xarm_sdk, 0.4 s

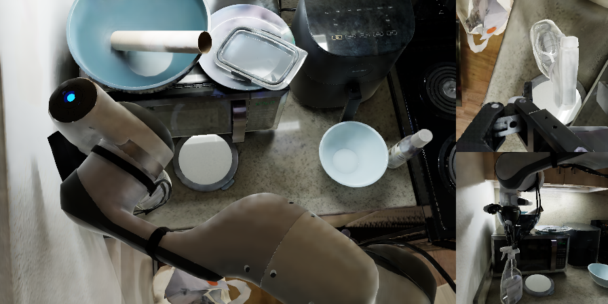R 621 364 281, -2 -2 -100, 99 11 -2, 66. Camera 342 252 1126, 27 -10 -96, -34 -94 0
arm.set_servo_cartesian([621.3, 363.5, 280.8, -178.8, 0.8, 96.1])
arm.set_gripper_position(635)

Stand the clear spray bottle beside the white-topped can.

arm.set_servo_cartesian([626.1, 365.2, 260.1, -179.7, 0.1, 96.5])
arm.set_gripper_position(637)
